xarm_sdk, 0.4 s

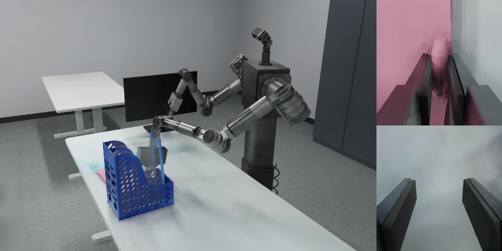R 514 -326 179, 43 5 -90, 10 -100 -1, 31. L 644 172 28, 19 7 -98, -90 -39 -21, 9. Camera 615 1835 913, -10 -93 -34, -99 11 0
right.set_servo_cartesian([513.9, -325.5, 178.6, -179.3, -25.6, 5.2])
right.set_gripper_position(325)
left.set_servo_cartesian([643.8, 171.7, 28.2, -168.1, -0.5, -66.4])
left.set_gripper_position(100)

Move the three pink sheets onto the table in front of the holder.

right.set_servo_cartesian([515.2, -326.7, 179.5, -179.4, -25.8, 5.1])
right.set_gripper_position(333)
left.set_servo_cartesian([571.8, 139.6, 78.7, -167.7, -0.2, -66.6])
left.set_gripper_position(0)
